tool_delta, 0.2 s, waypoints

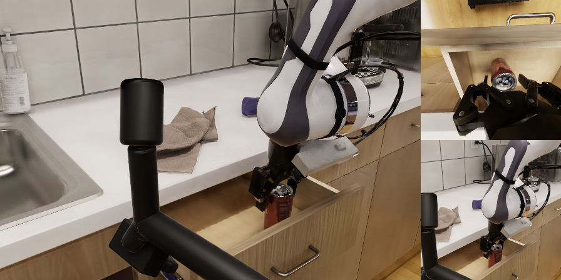R 136 460 724, -9 99 12, -80 1 -60, 82. Camera 568, 0 40 92, 100 0 0

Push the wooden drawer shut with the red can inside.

R503500433500501500499
